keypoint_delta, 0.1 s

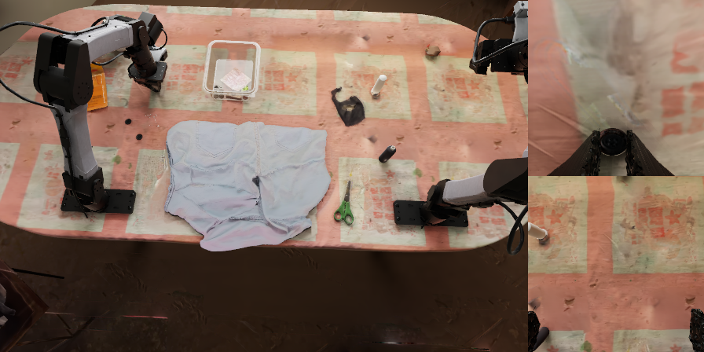R 528 656 521, 3 88 47, 100 -1 -5, 94. L -340 949 660, 0 100 -1, 99 0 -15, 18. Camera 962, 0 94 35, 100 0 0

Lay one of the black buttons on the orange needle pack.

R500500500 L485472499497499499506500496
